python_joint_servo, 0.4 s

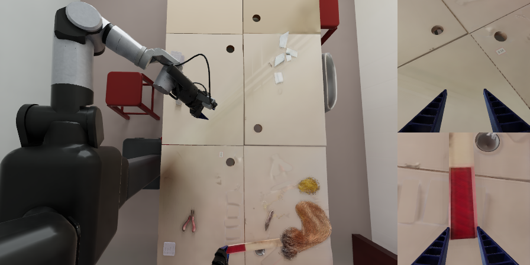R joints -53 -69 71 -72 -79 29 -76, 502 -395 61, 53 7 -85, 15 -99 1, 41. L joints 13 87 -7 -118 79 21 97, 391 323 183, 63 -37 -68, -50 -87 0, 55. Camera 339 168 914, 0 8 -100, 100 2 0
right.servo_j([-0.929, -1.201, 1.240, -1.259, -1.383, 0.502, -1.331])
right.gripper.move(0.041)
left.servo_j([0.225, 1.525, -0.123, -2.058, 1.386, 0.362, 1.691])
left.gripper.move(0.055)

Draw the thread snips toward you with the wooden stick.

right.servo_j([-0.909, -1.072, 1.249, -1.103, -1.419, 0.484, -1.416])
right.gripper.move(0.020)
left.gripper.move(0.056)
